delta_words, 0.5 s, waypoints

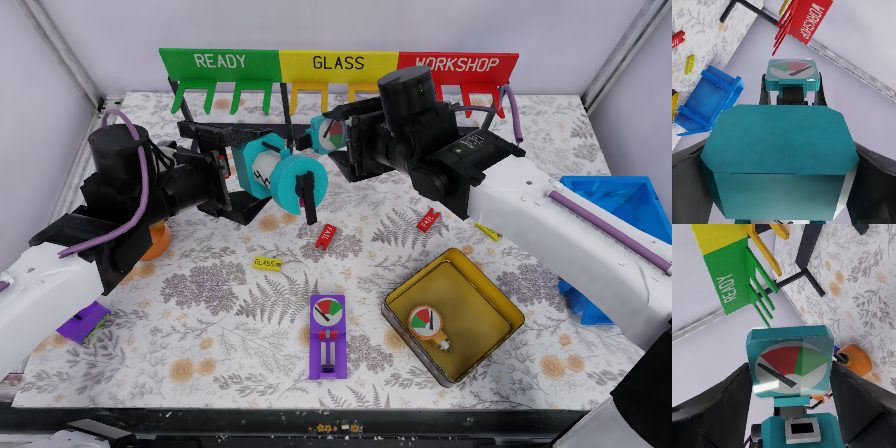R 4 465 424, -39 55 74, 14 83 -54, 56. L -98 454 362, 63 33 70, -10 -86 50, 82. Camera 708, 0 87 50, 100 -1 0

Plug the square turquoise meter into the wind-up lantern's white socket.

R left 5 down 3 near 6 ccw 1 close 40 L up 2 away 1 tipaway 0 close 41
